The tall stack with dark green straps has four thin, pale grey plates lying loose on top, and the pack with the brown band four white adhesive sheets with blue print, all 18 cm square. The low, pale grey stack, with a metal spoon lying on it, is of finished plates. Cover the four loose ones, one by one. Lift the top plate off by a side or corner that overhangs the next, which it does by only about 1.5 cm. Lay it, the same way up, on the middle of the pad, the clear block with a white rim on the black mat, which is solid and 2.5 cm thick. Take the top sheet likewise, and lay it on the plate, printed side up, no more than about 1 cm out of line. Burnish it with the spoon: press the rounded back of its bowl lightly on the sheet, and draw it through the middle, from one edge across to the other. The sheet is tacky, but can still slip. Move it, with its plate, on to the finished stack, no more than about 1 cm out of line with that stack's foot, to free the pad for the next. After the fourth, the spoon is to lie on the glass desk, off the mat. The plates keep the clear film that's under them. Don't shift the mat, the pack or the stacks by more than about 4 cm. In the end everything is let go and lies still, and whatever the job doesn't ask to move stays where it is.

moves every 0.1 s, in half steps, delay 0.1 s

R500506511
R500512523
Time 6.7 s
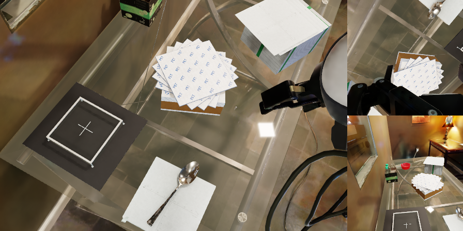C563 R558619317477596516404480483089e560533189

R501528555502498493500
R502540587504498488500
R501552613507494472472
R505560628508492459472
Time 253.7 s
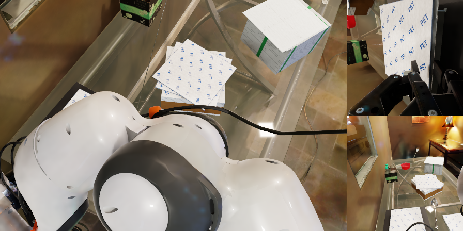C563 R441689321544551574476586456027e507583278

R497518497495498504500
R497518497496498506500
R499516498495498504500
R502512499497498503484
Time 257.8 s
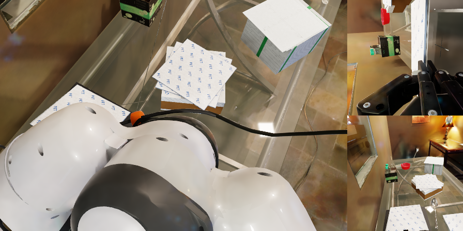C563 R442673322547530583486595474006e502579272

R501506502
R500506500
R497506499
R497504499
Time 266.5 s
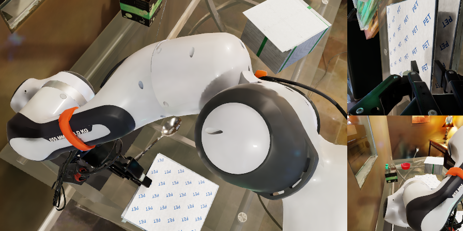C563 R495684297573556460450583524028e534579289

R492508507511498507540
R490508508509498507540
R489508510509498507533
R491504510507500506524
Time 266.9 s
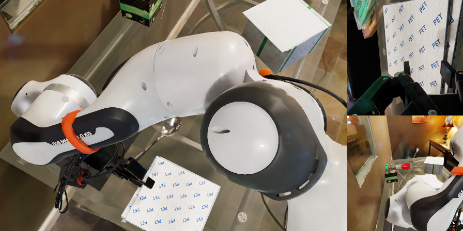C563 R495685296573557462448582525052e536578289

R496502506504500505515
R499502503501500504506
hold
hold
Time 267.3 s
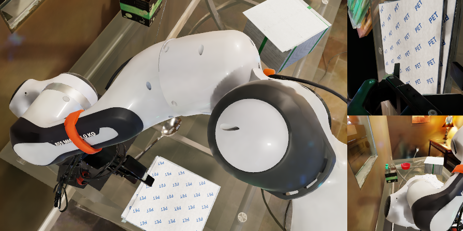C563 R495685297571560464446580527072e537577289

hold
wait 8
R500490500
R504478499
R525462487503500501500
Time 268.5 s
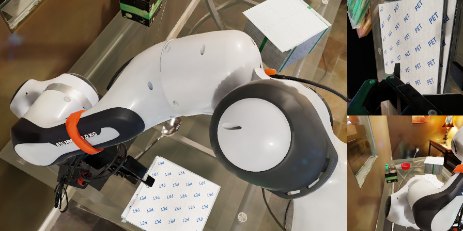C563 R495685297571561464446580527071e538577289

R548448474504500505500
R575448460506502511486
R592454449509502518486
R602468441511504524460
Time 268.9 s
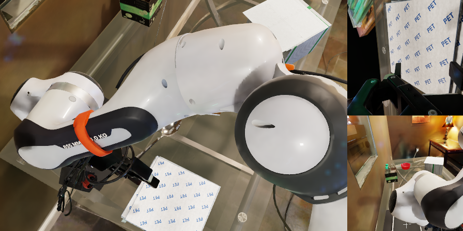C563 R499680295569564466442577528064e545570286

R607478437514504527467
R608488434515502529460
R607496437517500528460
R604504442517498528460
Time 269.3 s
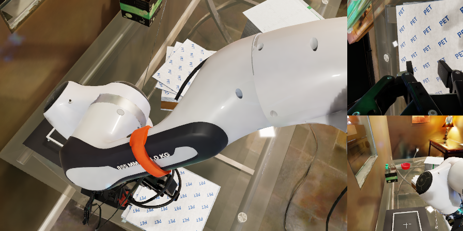C563 R513677286555577469431563536031e566555274

R605512448517496528468
R602522454516494526478e590436364
R597530456516494526487e596460373
R583542459513494523500
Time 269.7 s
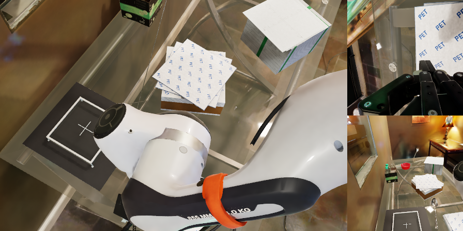C563 R526679279545586476424551541002e580546258

R569550462510496520500
R542554476506496515500
R520552490504496511500
R504542505503498508500
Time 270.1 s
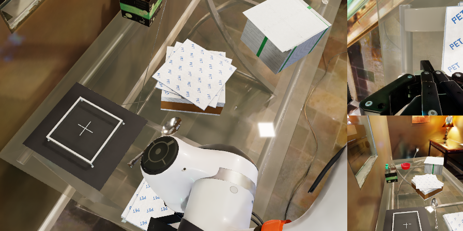C563 R537689271537591480419542541000e589545248

R499530515e490508525
R496516523e491506521
R494508524
R493502526
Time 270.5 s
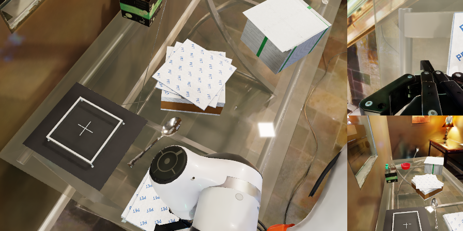C563 R538692269537591479419542540000e590545249

R493500526
R493500528
R493500526
R494500524
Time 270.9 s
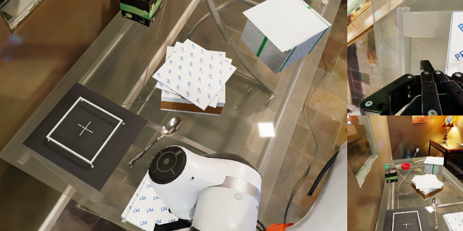C563 R538692270536591480419541541000e589546250

R497500514
R498500507
hold
hold
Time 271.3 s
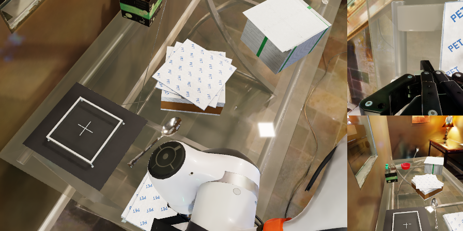C563 R537692273536591481419541542000e589546251

hold
R497500499
R494500502
R489500504
R486498507
R484498508
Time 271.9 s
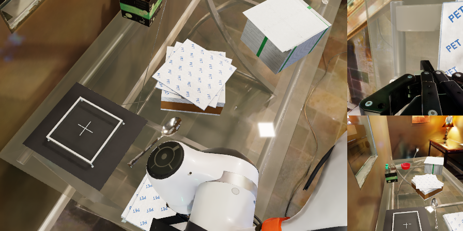C563 R536693273536591482419540542000e588546251

R485498506
R486498503
R487498500
R487498500e509512512
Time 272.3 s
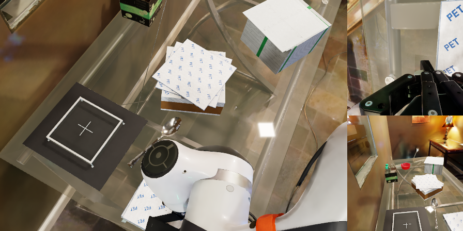C563 R534693275536592483418540541000e587546253

R489496498e510514511
R490496497
R492496495
R493496492
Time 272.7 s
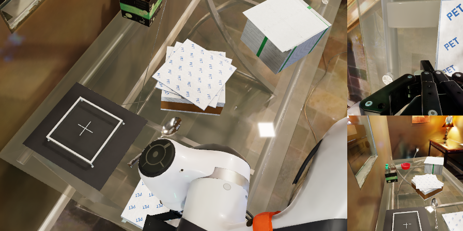C563 R533693276536592484418540542000e586546254

R493498492
R495498491
R495498491494502500500
R497496491
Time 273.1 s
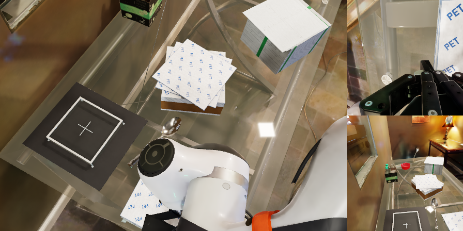C563 R533693276536592484418540542000e587547254

R497496491
R498498494
hold
hold
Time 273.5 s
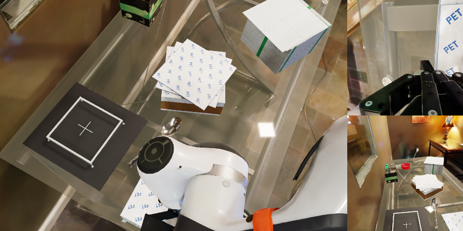C563 R532692275536591481419541542000e588548255

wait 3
R506496500
R511494496
R515482501
R517472505
R529454532502496499500
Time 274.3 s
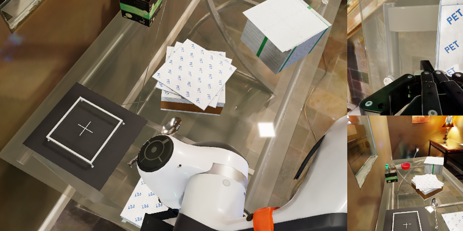C563 R533691275536591481419541542000e589548254

R542444555501492497500
R555438591501484491516
R562436620500478487516
R559442636499472481526e475490507
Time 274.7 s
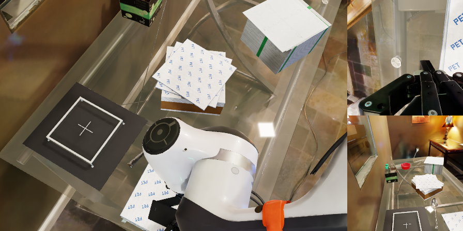C563 R538684284540590483419543539006e591547250

R558444645502468476517
R555452648503462469509
R555458654505458466500
R553460655505454462500
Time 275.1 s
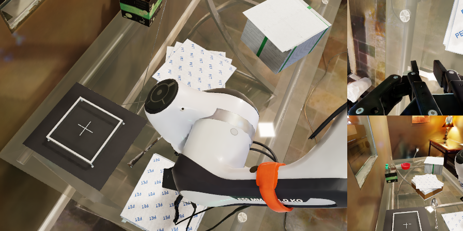C563 R546677303550586488419551528028e588547253

R552458658506452459500
R550460657506452459500
R545460656506452459500
R542462653504452460500
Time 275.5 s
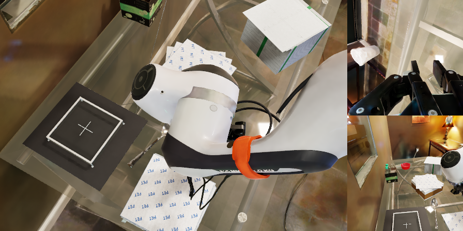C563 R552673325566575502425565512027e580548262

R539464652502452461500
R535470651501454463500
R530476651501454463500
R529480652500456466500
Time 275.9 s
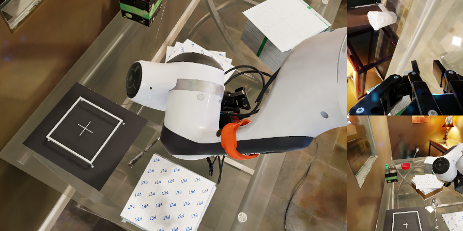C563 R558667349578559523440580497027e573552269

R525484655500458466500
R526484657499460468500
R526484661499462468500
R527486659498466473500
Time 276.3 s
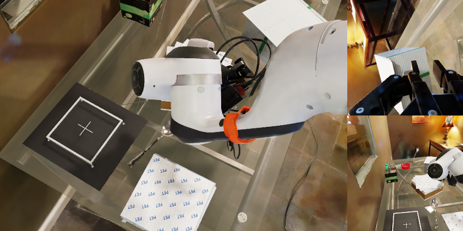C563 R563663371580545540457589487027e572558275

R526490657497468475500
R525496642497474482500
R523502632497478486500
R522508611497484492500
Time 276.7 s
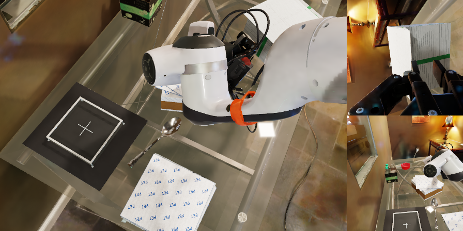C563 R567661389580536548468593483027e571564280

R522512594499488496500e497542527
R516512571497490499500e499530520
R511512553497490499500
R503508537497490499500
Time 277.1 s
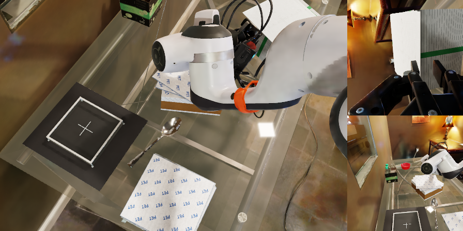C563 R572662400580535549470594482027e571569284

R500506528499490498500
R498504522499490498500
R496504518499490498500
R496504518500490500500
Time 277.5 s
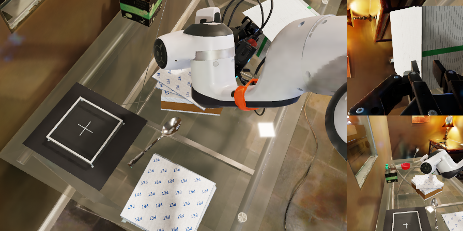C563 R572662401580535550471594482027e571570284

R496502518500492500500
R499502515500494500500
R499502509
R500502504
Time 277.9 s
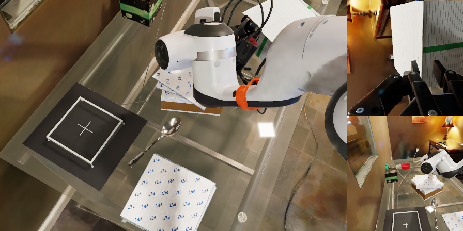C563 R572662403578534552471594481027e571571285

hold
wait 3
R513504506
R525508514
R536514521
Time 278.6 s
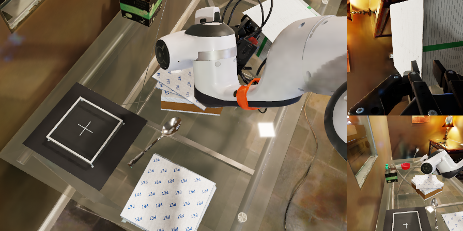C563 R572662404578534553472594481027e572571285

R543520524
R539520524
R534518522
R521514516
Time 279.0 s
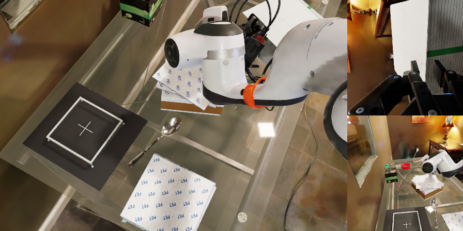C563 R578664407578534553472594481027e573573286

R512508510
R504504505
hold
hold
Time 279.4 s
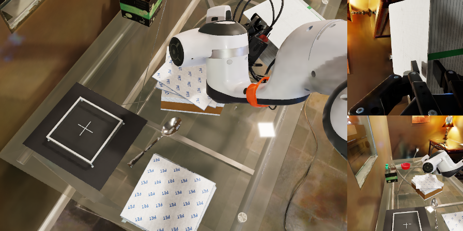C563 R580666409578534553472594481027e574575286

hold
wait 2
R502502499498500501484
R502502499498500501484
R502502499500500500487
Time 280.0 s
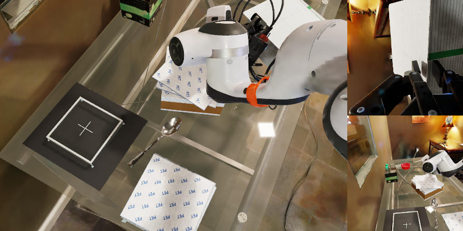C563 R580666409578534553472594481015e574575286

hold
hold
hold
hold
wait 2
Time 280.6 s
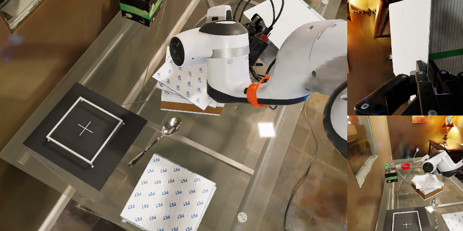C563 R580666409578534553472594481012e574575286

hold
hold
R499498498500500500488
R499496498500500500488
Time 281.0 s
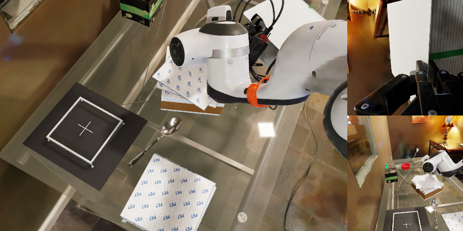C563 R580666409578534553472594481011e574575286

R499494498500500500489
R499496496498500501490
R499484496499500498490
R501472497501500497490
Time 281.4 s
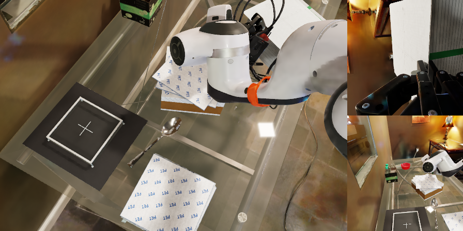C563 R580665410578534553472594481009e574575286

R501462497502500495491
R504452499502500493491
R506446498503500490491
R508442497503500490491
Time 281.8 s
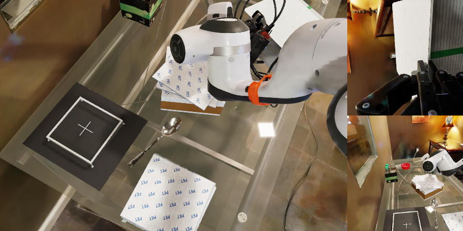C563 R580662410578533553472594482008e574574286

R509440497505500490492
R511442494505502490492
R508442493503502490493
R505442490502502493494
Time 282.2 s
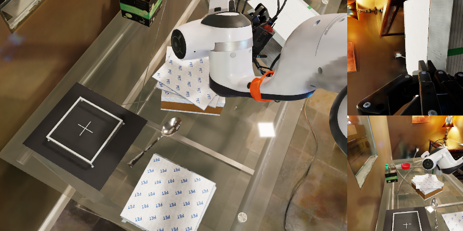C563 R581656412579530554475595484005e574572285

R504444488500502494495
R503446484
R502456482
R503466480
